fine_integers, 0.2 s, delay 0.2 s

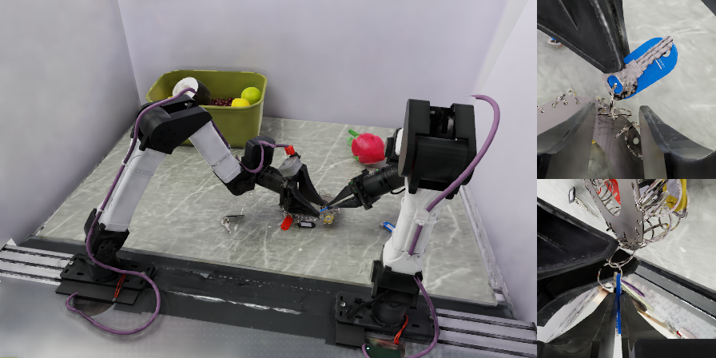R 232 -182 93, 9 73 -68, -54 -53 -65, 4. L 237 -146 73, -32 -94 -8, -93 33 -17, 31. Camera -452 -143 705, 77 14 -62, 17 -98 0
23241,-18212,9272,-22107,7032,1916,358,23736,-14649,7334,9084,-15187,10568,3104

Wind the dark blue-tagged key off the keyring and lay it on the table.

23238,-18209,9271,-22108,7030,1917,0,23918,-14679,7300,9240,-15133,10638,3098
